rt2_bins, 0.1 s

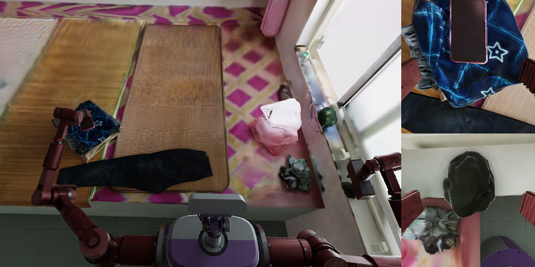R 288 -719 309, -1 -37 -93, -100 2 0, 92. L 641 738 288, 40 22 -89, 47 -88 -1, 92. Camera -2 55 1310, 50 -1 -87, 1 -100 2

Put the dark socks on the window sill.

0 128 144 139 128 128 128 0 128 128 128 128 128 128 0
